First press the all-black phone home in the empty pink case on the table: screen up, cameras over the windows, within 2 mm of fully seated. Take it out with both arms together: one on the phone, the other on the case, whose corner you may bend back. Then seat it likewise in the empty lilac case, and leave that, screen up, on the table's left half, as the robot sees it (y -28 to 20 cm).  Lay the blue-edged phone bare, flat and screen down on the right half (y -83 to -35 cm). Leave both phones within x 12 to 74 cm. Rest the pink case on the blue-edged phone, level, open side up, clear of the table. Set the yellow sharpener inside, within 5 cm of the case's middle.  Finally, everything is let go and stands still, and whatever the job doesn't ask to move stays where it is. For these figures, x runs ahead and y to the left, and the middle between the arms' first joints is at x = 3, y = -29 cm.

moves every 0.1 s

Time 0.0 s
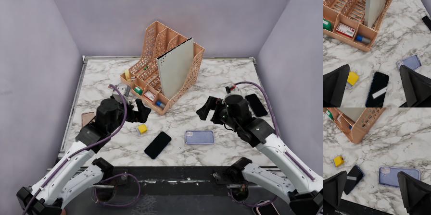C560 R549686352468557576591541507086 L478676356550534580585463463085

R511505506499500495500 L489507502498497502460
R522510511497500490500 L478515504497495504460
R532516516495499486500 L468523505495492506460
R536518517494497483500 L462529505494491508481
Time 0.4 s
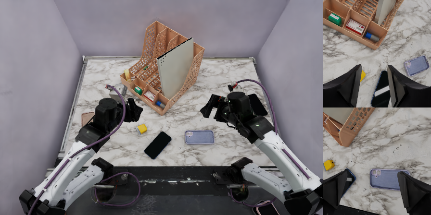C560 R556690357476562575594534501086 L471682358542540582589465471038

R535515515494494482500 L462527503494492508485
R534512516494493483500 L462526503494493508494
R534510517494492483500 L462526503494493508500
R535510518494491484500 L463527503494494508500
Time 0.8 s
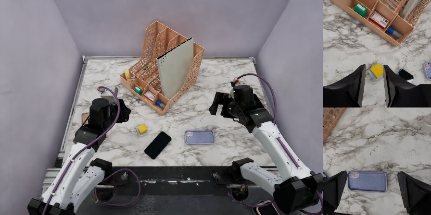C560 R568696362487571569598519499086 L458690360528548583594470485028

R536511518493491484500 L464527503494494508500
R537511518492490485500 L464526504494495508500
R536511519492490486500 L464525504494495508500
R524506513495491490500 L477518503496498506500
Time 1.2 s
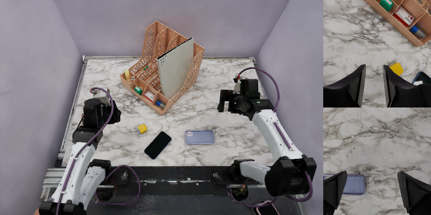C560 R581702368495579561600505501086 L445697361516555582597477497028

R524506512494491491500 L477519503496498506500
R526506514493491492500 L475518504496497506500
R534508519492492491500 L466521507496494507500
R527506514493494493500 L474513507498496505500
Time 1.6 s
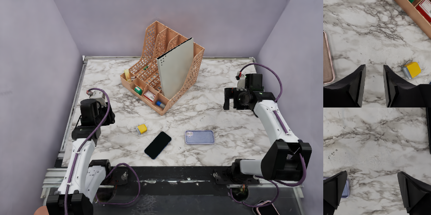C560 R590706373499584554600498504086 L437705361507562578598482506028

R525507512493492493500 L475512509500496506500
R526506513492491494500 L472512511500496506500
R534509518491491494500 L464516512500494508500
R528508513492493496500 L471510512501495506500
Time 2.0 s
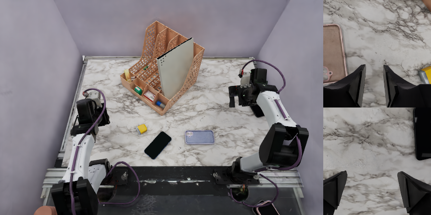C560 R599710378503588548599493508086 L428713362498568574598487514028

R526509511491492497500 L472510512501496507500
R525508512491491497500 L469509513501495508500
R532509517490491497500 L460514514500492509500
R525509511492493498500 L468511511500494508500
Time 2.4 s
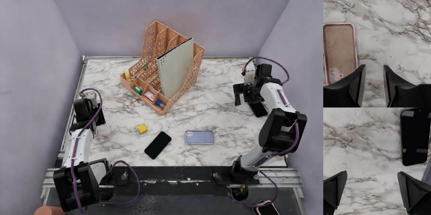C560 R609714383504591540599490513086 L420719364491571570598492520028

R526510508491493499500 L474509510501496507500
R525509509490492500500 L479505511503497507500
R532510516490492501500 L478508511503496507500
R525510510491493501500 L482507509502497505500
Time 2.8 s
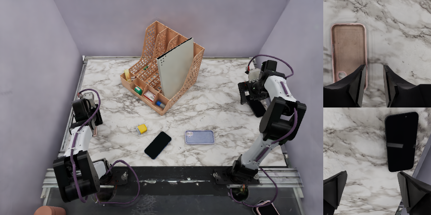C560 R619718388504594534598490518086 L415723365486572568597497524028

R524512506490493503500 L487507508503498505500
R523510506490492503500 L490506508504499504500
R527510512490492504500 L492508508505500503500
R522510507492493504500 L494507507504500503500
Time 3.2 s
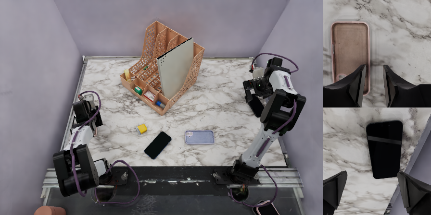C560 R628722393503596528597491522086 L413728365484573567597498525028

R517512500491494504500 L494500507504500503500
R509510497492494505500 L494494508505500503500
R508508501493494505500 L494493508505500503500
R507509501494495505500 L495493507504500502500
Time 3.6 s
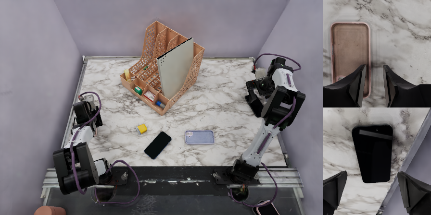C560 R633726396500597523596494526086 L413728366484572568597498525028

R504509496495496504500 L495494506503500502500
R499508494496497504500 L496495505503500502500
R496507494497497503500 L497497503
R495509494497497503500 L498497503
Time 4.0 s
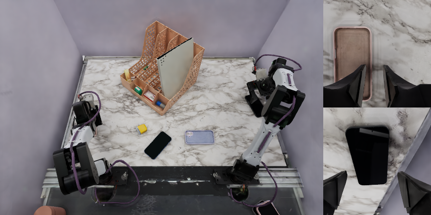C560 R635728396500598521596494527086 L412727367483569570597499524028

R495512494497498503500
R495514493497498504500
R495513494497498504500
R495510494497498504500
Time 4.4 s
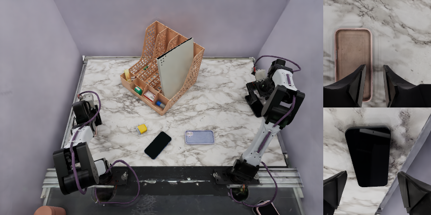C560 R635729396499598521596495527086 L412727367483569570597500524028

R495508494497498503500
R495506494497498503500
R495506494497498503500
R495506493497498503500
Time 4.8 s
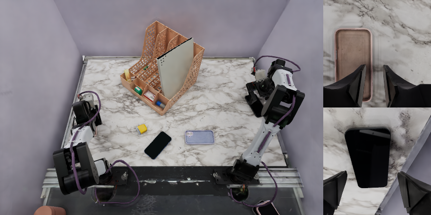C560 R635730396499598521596495528086 L412727367483569570597500524028

R495506494497499503500
R496505495498499503500
R498502496
R498500496
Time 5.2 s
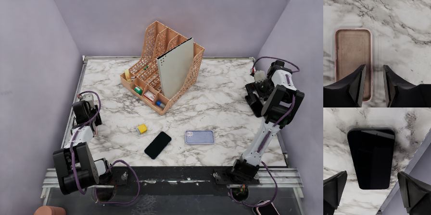C560 R634731395497598520596497529086 L412727367483569570597500524028

R499499497
R500499498
hold
hold
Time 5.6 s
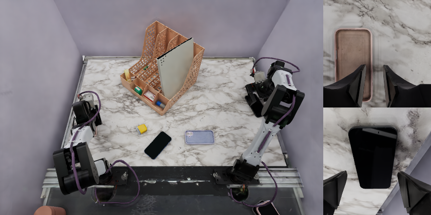C560 R634732394496598519596499529086 L412727367483569570597500524028

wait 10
R501504499 L497505498
R502509498499500499500 L495509498
R502513498 L494513498
R502515499 L496514500
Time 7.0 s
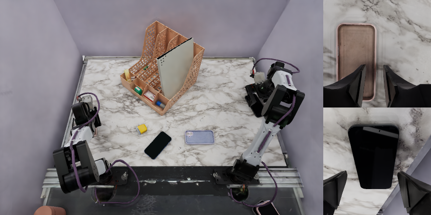C560 R634733393495598518596499529086 L410730365481571568596500527028

R503513500 L498508504
R503514500 L499504507503503501500
R503514501 L500503508504503501500
R502516500 L500504507503503501500
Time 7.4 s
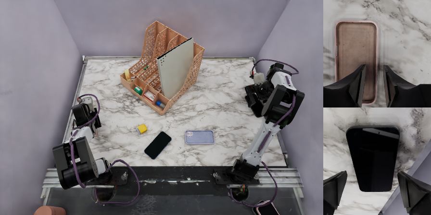C560 R634735393496598519596499529086 L409733365481571568596500527028

R502514500 L501506506503502501500
R502511500 L501506506503502501500
R502509500 L500505507503502501500
R502508500 L500503507503502500500
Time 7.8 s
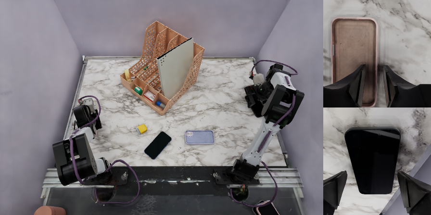C560 R634736393496598518596499529086 L410735365481572567596500527028

R501508499 L500499507503502501500
R501508499 L501498507503502501500
R501507499 L501498506503502501500
R501505499 L501499505502502500500
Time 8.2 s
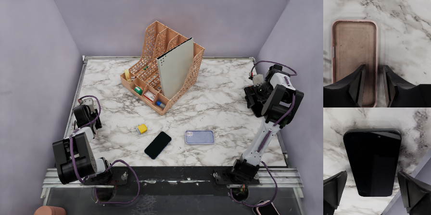C560 R634738393496598518596499529086 L409735366481570568596500526028

R502502499 L501499504
L502499503
L501499502
hold
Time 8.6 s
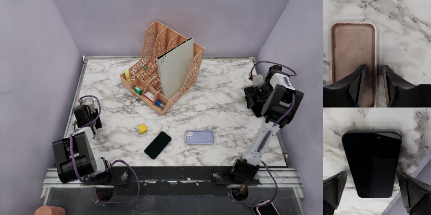C560 R634738394496598518596499529086 L410735367482570569597500525028

hold
hold
hold
R499499501501500500472 L500500500500500500472
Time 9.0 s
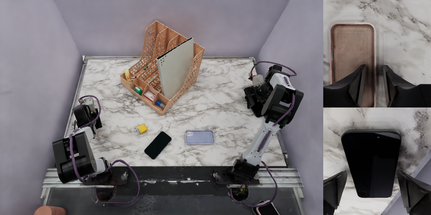C560 R634738393496598518596498529082 L410735367482570570597500525023

R500499500500500500472 L500500500500500500472
R500499500501500500479 L500500500500500500482
R499499500500500501487
R499499500500500501487
R499499500500500500487
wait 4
R499490500 L500492500
R499481500 L500484500
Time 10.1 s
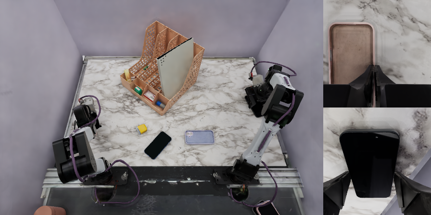C560 R635738393497598518596498529072 L410735366483570569597500525001

R499472499 L500476499
R499463500 L499468501
R501456504 L501466502
R502452506504500499490 L504470499500501500500
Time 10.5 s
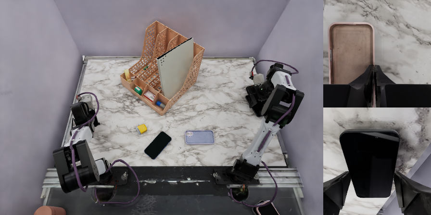C560 R634734392495599515596500529072 L410727367482568571597500525001

R502459505504500499490 L519479492498507500500
R501466503504500499490 L533484488497511499500
R501472503504500499490 L538486489498513499500
R501475503505500499490 L542488487498515499500
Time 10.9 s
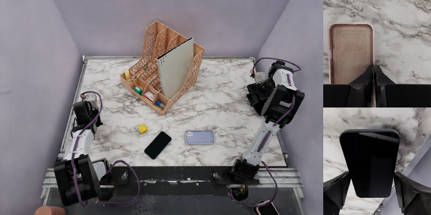C560 R634731392494599513596502529072 L418722365489567573599500515001

R502475506506500498490 L542490484497516499500
R503475507506500498490 L546492481496517499500
R502476507506500498490 L535497483496513499500
R502482506505500498490 L534497482496513499500
